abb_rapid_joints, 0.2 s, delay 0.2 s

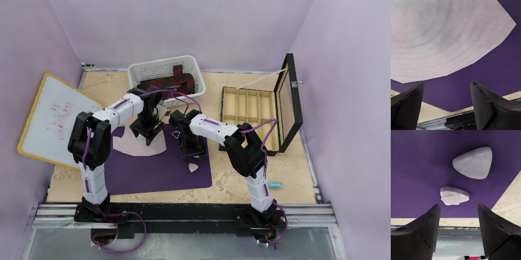R joints 47 120 89 -62 1 34, 226 -41 40, -5 -6 -100, 23 -97 5, 49. L joints -24 112 85 -64 -1 9, 302 177 74, -1 1 -100, -56 -83 0, 59. Camera -158 -18 990, 49 -2 -87, 3 -100 4
T_ROB_R: MoveAbsJ [46.7,120.1,89.0,-62.3,0.7,33.5], vmax, fine, tool0;
T_ROB_R: g_MoveTo 48.7;
T_ROB_L: MoveAbsJ [-24.1,111.7,85.3,-63.8,-0.7,9.0], vmax, fine, tool0;
T_ROB_L: g_MoveTo 58.7;

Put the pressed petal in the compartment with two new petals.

T_ROB_R: MoveAbsJ [48.9,117.0,85.5,-59.3,1.4,40.4], vmax, fine, tool0;
T_ROB_R: g_MoveTo 34.1;
T_ROB_L: g_MoveTo 58.9;
